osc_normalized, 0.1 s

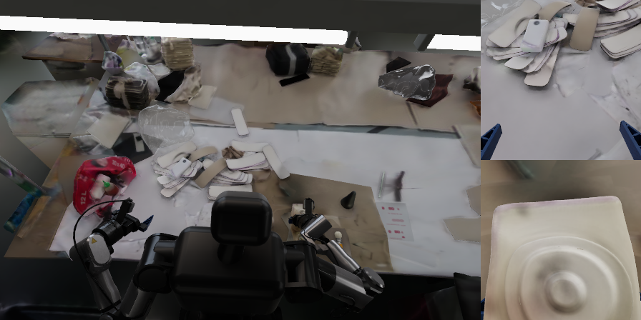R 338 -331 80, 53 0 -85, -1 -100 0, 92. L 248 416 259, 77 -30 -57, -37 -93 -1, 101. Camera -192 -34 1362, 56 2 -83, 6 -100 1

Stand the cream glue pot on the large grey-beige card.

[0.000, 0.000, 0.000, 0.000, -0.001, -0.006, -1.00, 0.000, 0.000, 0.000, 0.000, 0.000, 0.000, -1.00]
